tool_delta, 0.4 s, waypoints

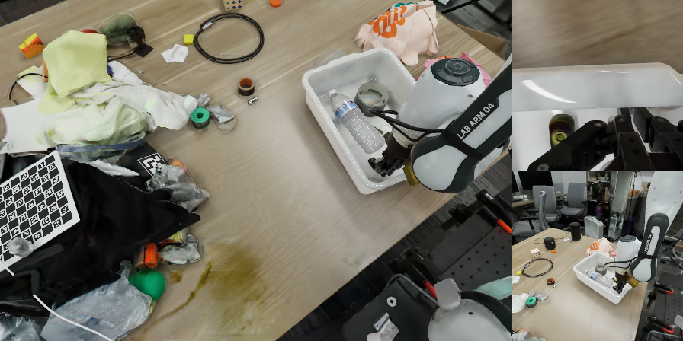R 315 766 385, 2 100 -2, -93 1 -37, 11. Camera 794, 0 89 45, 100 0 0

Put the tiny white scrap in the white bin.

R480502505499497499489
